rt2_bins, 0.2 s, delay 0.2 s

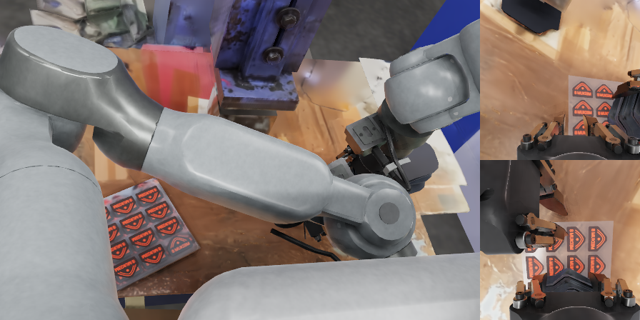R 362 -239 29, 5 -15 -99, 94 34 0, 61. L 331 -172 29, 47 -22 -85, 31 -86 40, 28. Camera -6 192 714, 52 -29 -81, -16 -96 24

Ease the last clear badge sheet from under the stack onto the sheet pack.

0 128 128 128 128 128 128 84 128 128 125 128 128 128 173
